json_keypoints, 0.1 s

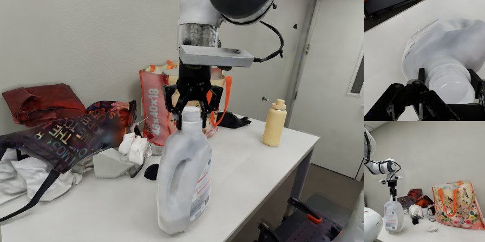R 358 285 293, 0 0 -100, 34 94 0, 58. Camera 31 576 450, 74 -59 -32, -61 -79 6
{"arm": {"points": [357.9, 285.6, 412.8, 344.3, 248.3, 292.9, 371.2, 321.8, 292.6]}}

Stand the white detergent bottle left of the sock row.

{"arm": {"points": [363.0, 324.4, 424.8, 355.8, 306.3, 304.8, 369.2, 342.8, 304.8]}}
